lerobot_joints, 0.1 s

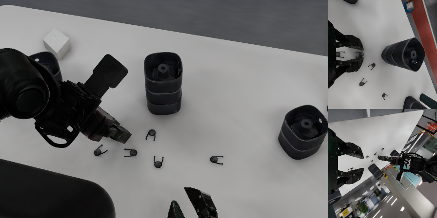R joints -7 -63 65 -128 2 18 -31, 363 -90 105, 82 50 -29, 54 -49 68, 34. L joints -48 31 -57 -87 69 59 23, 532 84 17, 43 -26 -87, -52 -85 -1, 26. Camera -13 -144 951, 55 13 -83, 23 -97 0
{"right_j1.pos": -7.0, "right_j2.pos": -63.0, "right_j3.pos": 65.0, "right_j4.pos": -127.8, "right_j5.pos": 2.2, "right_j6.pos": 18.2, "right_j7.pos": -31.0, "right_grip.pos": 36, "left_j1.pos": -47.8, "left_j2.pos": 31.1, "left_j3.pos": -56.9, "left_j4.pos": -86.7, "left_j5.pos": 69.0, "left_j6.pos": 59.0, "left_j7.pos": 22.7, "left_grip.pos": 28}

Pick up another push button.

{"right_j1.pos": -7.0, "right_j2.pos": -63.0, "right_j3.pos": 65.0, "right_j4.pos": -127.8, "right_j5.pos": 2.2, "right_j6.pos": 18.2, "right_j7.pos": -31.0, "right_grip.pos": 36, "left_j1.pos": -47.5, "left_j2.pos": 30.9, "left_j3.pos": -57.1, "left_j4.pos": -86.3, "left_j5.pos": 68.7, "left_j6.pos": 58.6, "left_j7.pos": 22.3, "left_grip.pos": 28}
